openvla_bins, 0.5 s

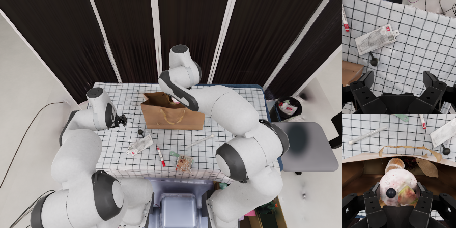R 36 -102 1029, 0 51 86, -100 2 -1, 57. L -317 71 1048, 1 50 87, -98 19 -9, 85. Camera 1182, -1 -50 -86

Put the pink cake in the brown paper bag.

127 127 129 129 128 127 53 128 128 128 128 128 128 254
